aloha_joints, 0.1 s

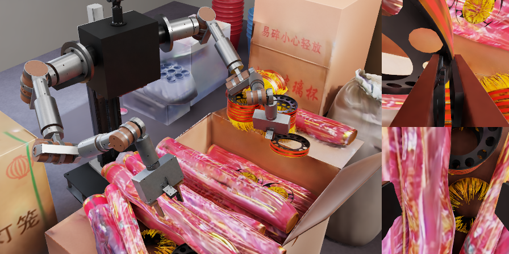R joints -24 62 75 -64 37 105 15, 691 -353 1001, 33 13 -93, 2 -99 -13, 72. L joints -147 -89 131 -56 -26 124 22, 564 317 877, -16 37 -91, -90 -43 -2, 4. Camera 1494 -998 1998, -61 56 -56, 67 74 0
[-2.560, -1.559, 2.278, -0.983, -0.448, 2.161, 0.383, 0.06, -0.427, 1.078, 1.307, -1.122, 0.650, 1.830, 0.254, 1.00]

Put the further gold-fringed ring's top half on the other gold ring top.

[-2.619, -1.567, 2.199, -1.063, -0.482, 2.297, 0.274, 0.00, -0.427, 1.078, 1.307, -1.122, 0.650, 1.830, 0.254, 1.00]
